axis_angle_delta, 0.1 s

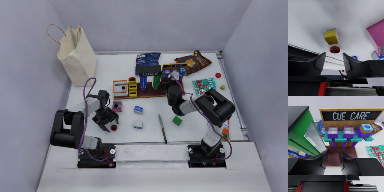R 408 -111 111, 99 5 -15, 5 -100 0, 36. L 148 234 29, -10 -9 -99, 72 -69 -1, 61. Camera -171 40 954, 49 0 -87, -1 -100 0

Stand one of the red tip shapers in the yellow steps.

right position: 0.0 0.0 0.0; gripper: 3.6
left position: 0.1 -0.3 -1.1; rotation: 0.09 -0.91 -0.39 1.3; gripper: 6.2
